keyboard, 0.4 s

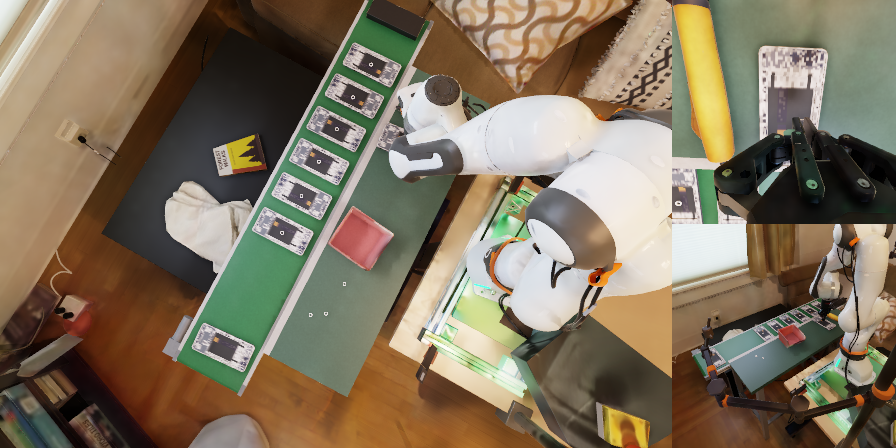R 204 1073 329, 0 100 -1, -41 -1 -91, 9. Camera 1407, 0 100 10, 100 0 0

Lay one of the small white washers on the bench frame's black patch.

> d1 f10 s2 x9
